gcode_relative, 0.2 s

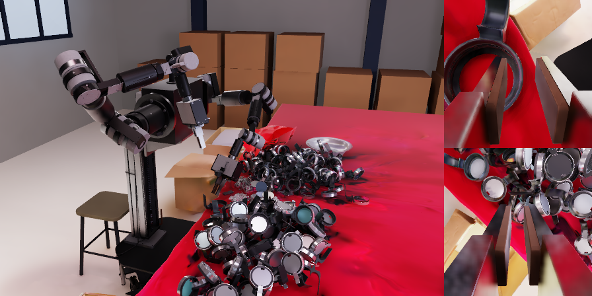R 335 -455 386, 30 1 -95, 72 -66 22, 8. L 286 -189 64, -27 -52 -81, -89 47 0, 17. Camera 856 -1677 856, -32 88 -34, 94 34 0

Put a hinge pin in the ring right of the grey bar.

T1 G91 G1 X0.0 Y0.0 Z0.0 A0.9 B0.0 C-2.0 S7.7
T2 G91 G1 X-0.2 Y-0.1 Z1.9 A0.0 B0.0 C0.0 S17.6
